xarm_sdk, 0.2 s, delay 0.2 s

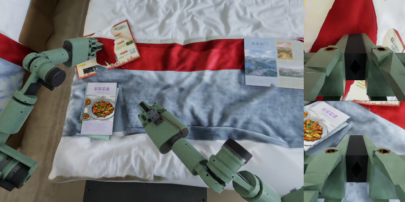R 461 4 106, 60 54 -58, 67 -75 0, 0. L 748 234 16, 64 -25 -73, 68 -26 68, 0. Camera 302 -70 734, 27 7 -96, 7 -100 -6
right.set_servo_cartesian([461.0, 4.4, 105.7, -179.6, -54.3, 41.4])
right.set_gripper_position(0)
left.set_servo_cartesian([748.1, 233.8, 16.2, 136.8, 0.4, 68.7])
left.set_gripper_position(0)

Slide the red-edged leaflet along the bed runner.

right.set_servo_cartesian([459.1, 7.4, 106.8, -179.1, -54.3, 41.3])
left.set_servo_cartesian([748.2, 238.5, 15.0, 137.5, 0.1, 69.2])
